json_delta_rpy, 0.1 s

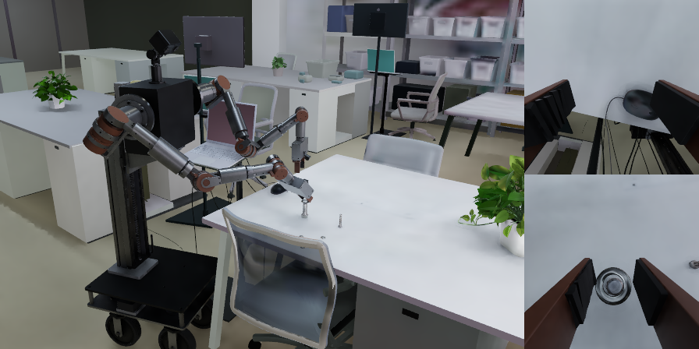R 578 127 94, 34 59 -73, 87 -50 0, 36. L 459 449 110, 1 0 -100, -1 -100 0, 72. Camera 1027 -1680 875, -32 88 -34, 94 34 0

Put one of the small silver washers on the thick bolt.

{"right": {"position": {"x": 0.3, "y": -0.2, "z": 1.4}, "grip": 0.44}, "left": {"grip": 0.99}}
